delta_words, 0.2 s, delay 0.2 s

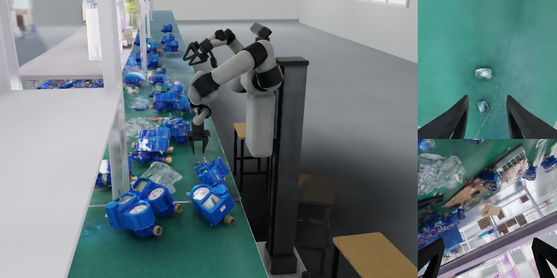R -97 386 2125, -78 62 -9, -25 -43 -87, 89. L -47 751 1892, 2 100 -1, 99 -2 13, 39. Camera 814, 0 34 94, 100 0 0

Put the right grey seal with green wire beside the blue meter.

L left 2 up 2 away 5 tipaway 1 tipleft 1 open 1
